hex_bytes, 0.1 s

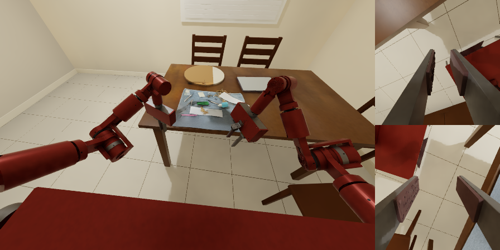R 218 518 360, -25 97 -5, -23 0 97, 48. L -133 551 456, -1 100 0, 82 1 -58, 19. Base. Head 6 49. Camera 616, 0 75 66, 100 0 0

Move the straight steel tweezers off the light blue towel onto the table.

8008008008008008007CE800800800800800800CCA83D7F1800800800
